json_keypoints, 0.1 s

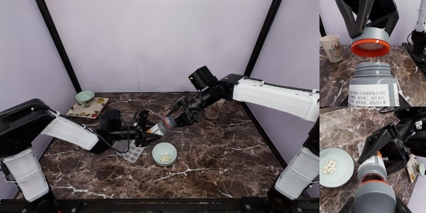R 246 -50 223, -6 76 -65, 48 59 65, 50. L 237 12 166, 11 -99 -10, -99 -11 1, 52. Camera -176 -1 655, 76 0 -65, 0 -100 -1
{"right": {"points": [254.0, -141.2, 301.1, 229.5, -70.8, 200.8, 263.4, -29.4, 246.0]}, "left": {"points": [223.8, 130.6, 177.3, 201.4, 7.9, 166.0, 272.5, 15.8, 165.3]}}

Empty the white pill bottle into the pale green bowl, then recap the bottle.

{"right": {"points": [251.3, -137.9, 298.2, 228.8, -64.6, 201.3, 257.2, -29.5, 239.2]}, "left": {"points": [223.9, 130.6, 177.2, 206.9, 8.5, 165.9, 267.0, 15.2, 165.4]}}
